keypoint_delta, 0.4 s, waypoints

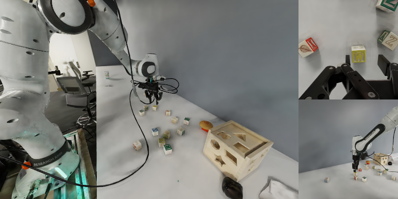R 21 386 717, 2 100 0, -85 2 52, 55. Camera 450, -2 45 89, 100 4 0

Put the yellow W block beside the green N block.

R515505506500502500487499496
